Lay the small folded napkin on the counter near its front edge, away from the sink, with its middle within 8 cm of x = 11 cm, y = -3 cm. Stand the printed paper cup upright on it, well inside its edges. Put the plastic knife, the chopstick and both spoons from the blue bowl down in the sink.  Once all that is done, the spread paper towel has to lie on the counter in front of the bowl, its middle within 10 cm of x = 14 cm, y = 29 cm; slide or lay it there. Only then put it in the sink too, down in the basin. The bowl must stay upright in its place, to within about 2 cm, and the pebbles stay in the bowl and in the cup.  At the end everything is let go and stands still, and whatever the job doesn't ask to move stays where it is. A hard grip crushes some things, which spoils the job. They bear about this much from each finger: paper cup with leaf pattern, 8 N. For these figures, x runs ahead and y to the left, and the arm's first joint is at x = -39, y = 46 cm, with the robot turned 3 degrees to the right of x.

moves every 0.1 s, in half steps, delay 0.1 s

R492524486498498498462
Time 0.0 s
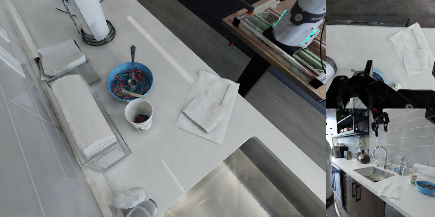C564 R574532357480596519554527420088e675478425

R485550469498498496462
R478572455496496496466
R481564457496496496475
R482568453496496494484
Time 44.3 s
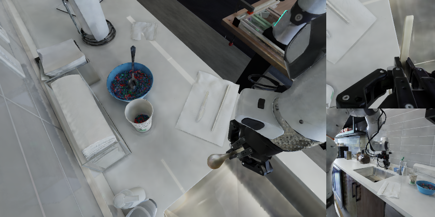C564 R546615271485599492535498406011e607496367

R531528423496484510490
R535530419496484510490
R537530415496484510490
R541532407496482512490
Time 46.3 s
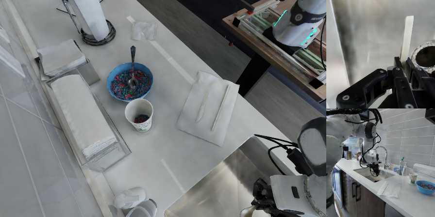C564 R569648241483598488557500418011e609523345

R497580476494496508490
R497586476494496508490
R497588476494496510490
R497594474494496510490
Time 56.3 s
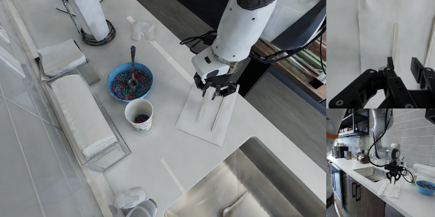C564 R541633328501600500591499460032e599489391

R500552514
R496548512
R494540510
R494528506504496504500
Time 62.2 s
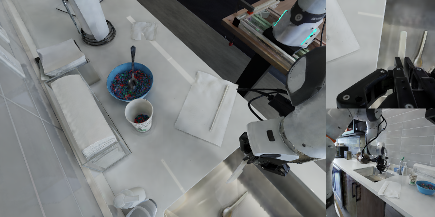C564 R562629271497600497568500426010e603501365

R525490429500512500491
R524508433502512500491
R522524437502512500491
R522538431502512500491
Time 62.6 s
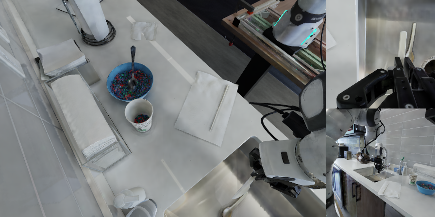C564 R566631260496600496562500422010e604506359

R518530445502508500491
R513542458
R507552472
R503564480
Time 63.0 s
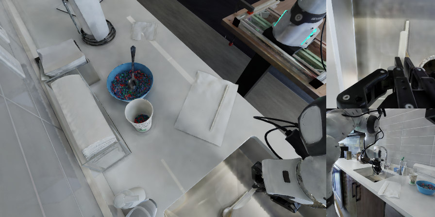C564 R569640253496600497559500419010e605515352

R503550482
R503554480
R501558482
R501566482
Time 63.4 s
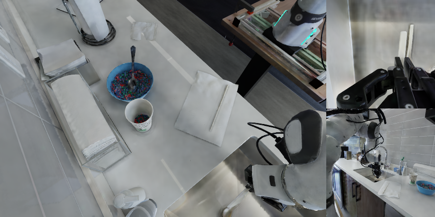C564 R569654253496600499559502419010e603524348

R501550484
R501554482
R501558482
R501562482
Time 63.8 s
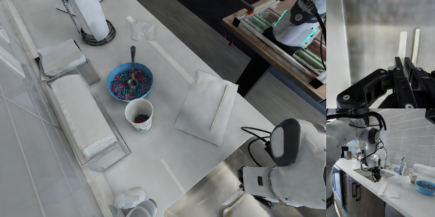C564 R569664254496600500559502419010e603531346

R501552480
R499546480
R499534478
R497526478
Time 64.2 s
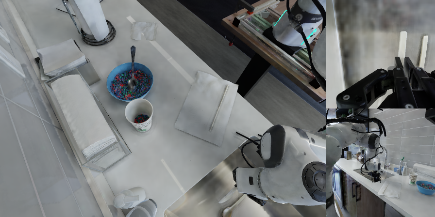C564 R570676254496600500559502419010e602539344

R497518478
R497512478
R497506478
R497502480
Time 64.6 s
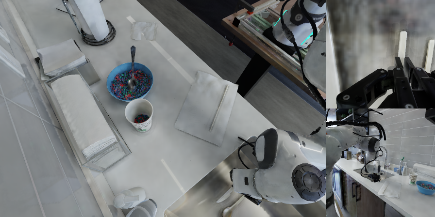C564 R570682254496600500559502419010e603544343

R499500480
R499498480
R499498480
R499494480
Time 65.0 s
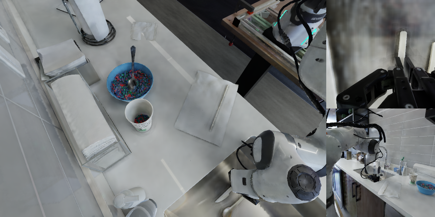C564 R570686254496600500559502419010e603548342

R497488480
R497482480
R497480482
R499480484
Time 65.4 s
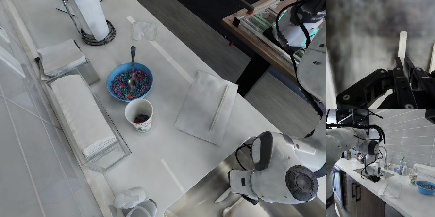C564 R570687254496600499559502419010e603549342

R499480484
R500482486
R502484490
R504488496
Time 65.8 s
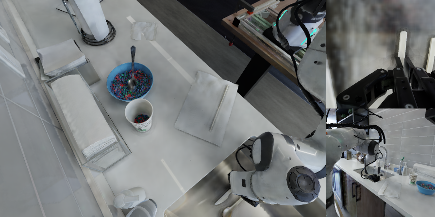C564 R569685252495600498559501419010e603549342

R504492500
R504492502
R506494504
R506496504
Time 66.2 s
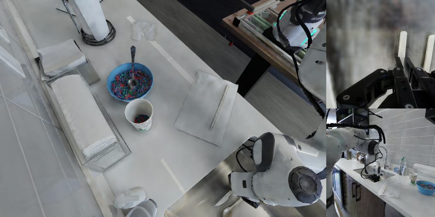C564 R569685251495600497559501419010e603549342

R506498506
R506498506
R506498506
R506498504
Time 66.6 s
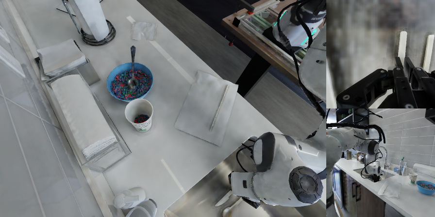C564 R569685251495600497559501419010e603548342

R504498504
hold
hold
hold
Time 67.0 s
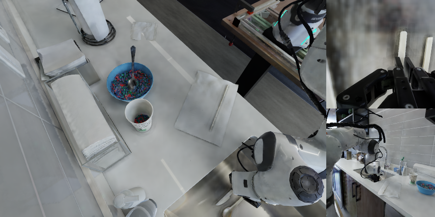C564 R570684252495600498559501419010e603548342

hold
hold
hold
hold
hold
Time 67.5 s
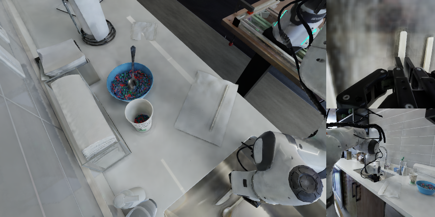C564 R570684252496600498559501419010e603547342

R500456498500500500522
R500408498500500500522
R498368502500498500522
R500342510502496498513
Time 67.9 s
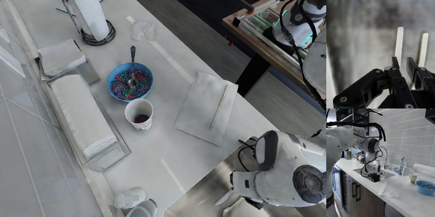C564 R569679250496600496559499419023e603543343

R501334522506492498505
R501336530508488498500
R501342536508484498500
R501348540506482498500
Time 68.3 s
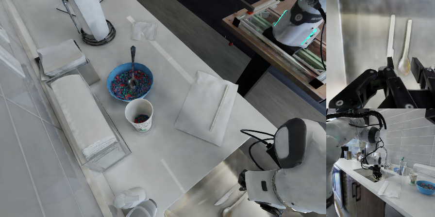C564 R568654249496600495563499422033e603526348

R498360562506480498500
R493370584506478498500
R490406604508480498500
R488438614506482498500
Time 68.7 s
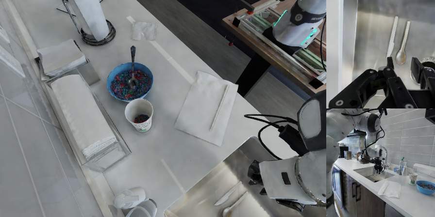C564 R566631257498600496572499430033e604509357

R490462616506484498500
R495480584504490498500
R495490578502490500500
R493496576500490500500
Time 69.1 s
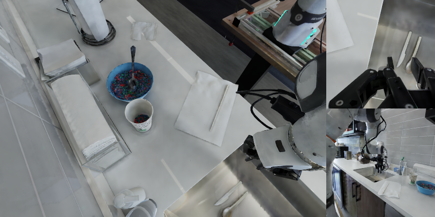C564 R565627272499600500576500436033e604499366

R489502584498490500500
R490498564498494502500
R488498568496494502500
R488496570496492502500
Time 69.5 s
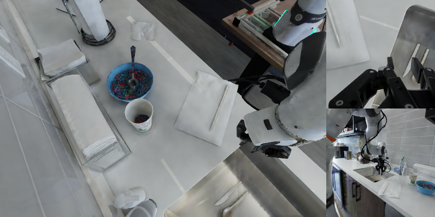C564 R563629283500600500579500439033e604495371

R487498580498490502500
R488496562498492502500
R486496564498492502500
R486496566496492502500
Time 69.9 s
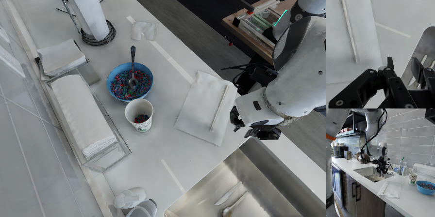C564 R562630296500600501582501443033e605491377

R483498575496490502500
R486494558496492502500
R486494562496492502500
R486494564496492502500
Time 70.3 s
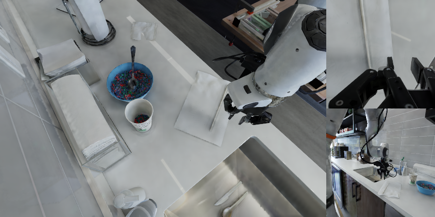C564 R560632307501600501585500447033e605488382

R484496569498492502500
R484494555498494502500
R484494547496494502500
R485492537496494502500
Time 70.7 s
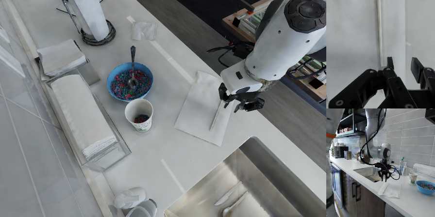C564 R559633318501600502587500451033e606486386

R487492532496494502500
R487492526496496504500
R487490518496496504500
R488490512496496504500
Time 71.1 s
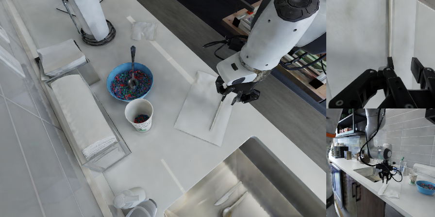C564 R558633324502600502588499453033e607485388

R486490508
R486490506
R486490504
R486492504496498502500
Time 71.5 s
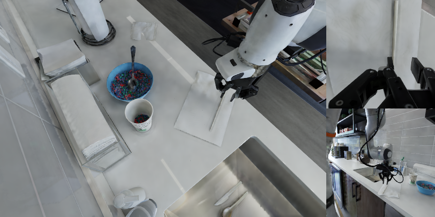C564 R558634328502600502589499454033e607484390

R486490500
R486490494
R486490488
R486490486
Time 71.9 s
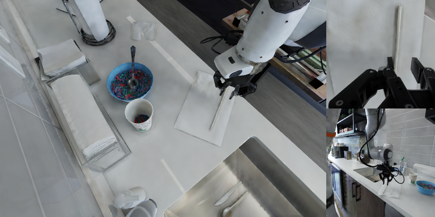C564 R557634330502600502589499455033e607484390

R487490484
R488490488
R490492490
R492496494
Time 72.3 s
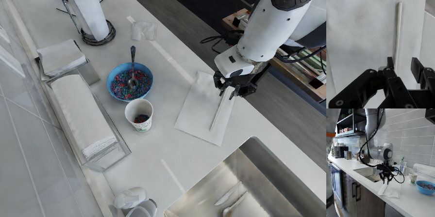C564 R557633329501600500589499455033e608483390

R494500496
R496502496
R498502498
hold
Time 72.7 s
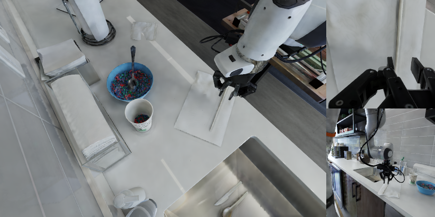C564 R556632328500600500589500455033e608483391

R500504498
R500504500
R500504500
R500504500
R500504500
R500504500
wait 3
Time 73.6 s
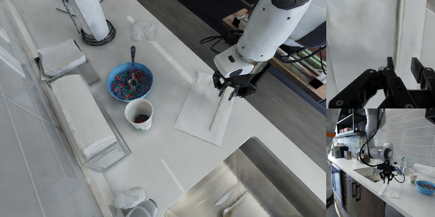C564 R556632328501600500589499455033e607484390

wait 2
R504518506
R506534512
R508544514
R504548514
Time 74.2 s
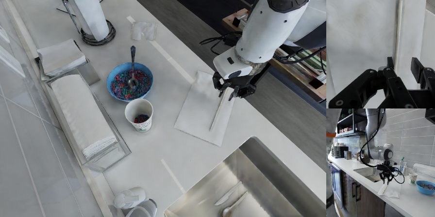C564 R557634329502600500589498455033e606484390

R502544512
R500536508500500506500
R500524504500500506500
R500518500500500508500
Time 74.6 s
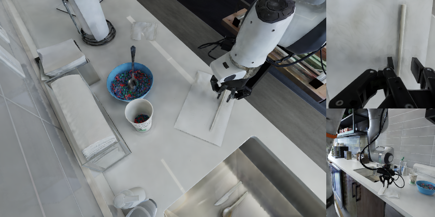C564 R557641330504600500589497455033e602487389

R500516500502500508500
R498516500502502508500
R498518500502502506500
R498520498500502506500
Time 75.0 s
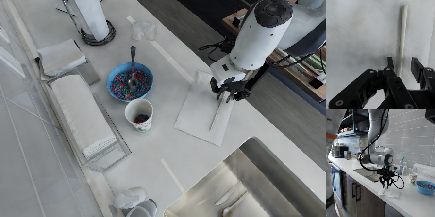C564 R557643331503600500589497455033e601488388

R496516498500500506500
R494512498500500506500
R494506498500500506500
R494504496500502508500
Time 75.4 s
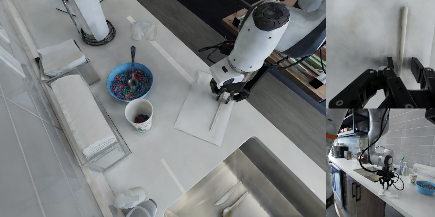C564 R558645331504600500589497455032e600489387

R494502498500500508500
R494502498500500506500
hold
hold
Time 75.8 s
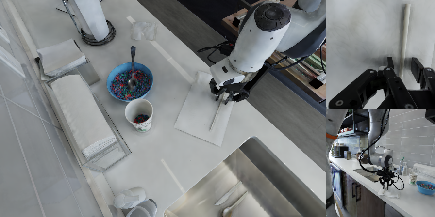C564 R557645330501600500589499455032e600489387

hold
hold
R502502502500500500468
R502502502500500500468
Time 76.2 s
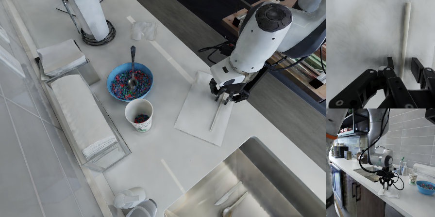C564 R557645330501600500589499455029e600490387

R504502502500500500471
R506502504502500500480
R506502504502500500489
R504502506
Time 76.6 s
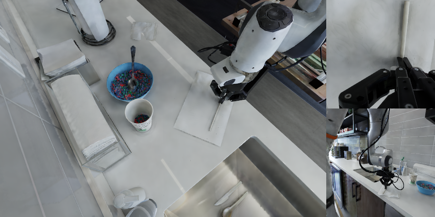C564 R556645330500600500589500455004e600489387

R504502506
R504502506
R504502506
R504502506
R504502506
R504502506
R504502506
R504502506
R504482506
R504462506
R506426502500506498496
R504392498500510500496
R509390470500514500496
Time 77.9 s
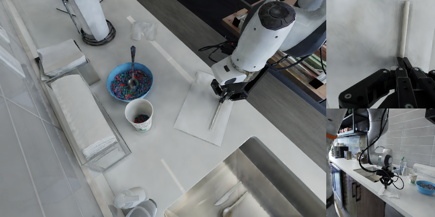C564 R556641329500600499588500453004e603487387

R516402449500516500496
R524424431500518498496
R527450413500518498496
R523466403500516496496
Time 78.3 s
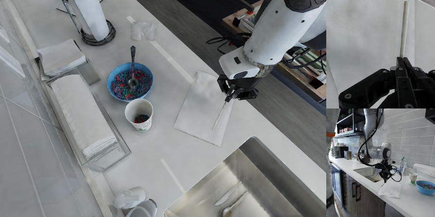C564 R558631323498600499585502447004e609483388

R522476397498516496496
R513486420498512496496
R511492418500512494496
R509494414500512494496
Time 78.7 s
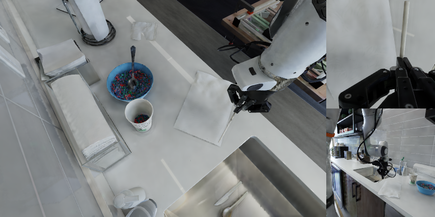C564 R562628311497600498581501442004e610484385

R507492400500514496496
R505492420500510496496
R505494418502510498496
R503494414502512498496
